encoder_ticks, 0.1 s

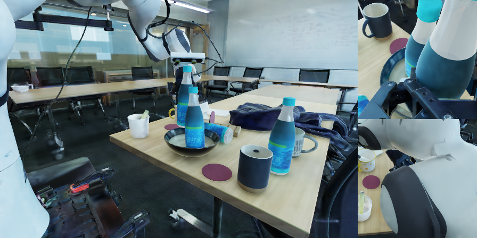R joints 28 50 -2 -69 -22 71 -29, 537 133 176, -47 -65 -60, -82 58 1, 66. Camera 91 -380 325, 60 74 -30, 78 -62 0
2361,2612,2020,1260,1796,2855,1713,66

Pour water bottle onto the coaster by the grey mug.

2361,2613,2019,1261,1797,2855,1714,26
